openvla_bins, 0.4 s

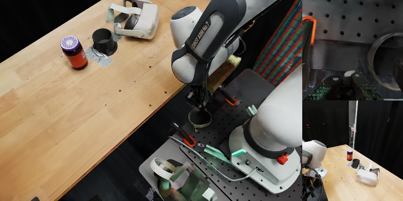R 191 11 808, 33 69 65, -68 65 -34, 41. Camera 770, 0 -45 -89

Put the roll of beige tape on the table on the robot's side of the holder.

131 134 135 128 128 128 117
